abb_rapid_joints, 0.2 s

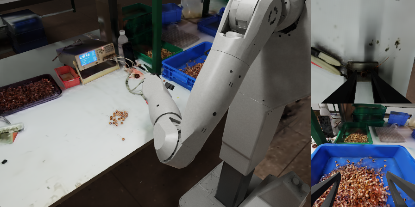R joints 31 -5 -3 125 -3 -27 0, 447 -260 175, 92 -2 -39, -1 -100 4, 89. L joints -6 42 -26 -109 -28 33 65, 381 188 30, 7 -33 -94, -99 -13 -3, 27. Camera -349 883 858, 58 -53 -62, -67 -74 0
T_ROB_R: MoveAbsJ [30.6,-4.6,-3.5,124.7,-3.2,-27.2,-0.2], vmax, fine, tool0;
T_ROB_R: g_MoveTo 89.3;
T_ROB_L: MoveAbsJ [-6.4,41.7,-25.9,-109.1,-27.9,33.2,65.1], vmax, fine, tool0;
T_ROB_L: g_MoveTo 26.7;

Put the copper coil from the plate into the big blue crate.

T_ROB_R: MoveAbsJ [30.9,-4.7,-3.6,124.4,-3.3,-26.7,-0.1], vmax, fine, tool0;
T_ROB_L: MoveAbsJ [-6.4,41.6,-26.0,-109.1,-28.0,33.3,65.1], vmax, fine, tool0;
T_ROB_L: g_MoveTo 26.6;
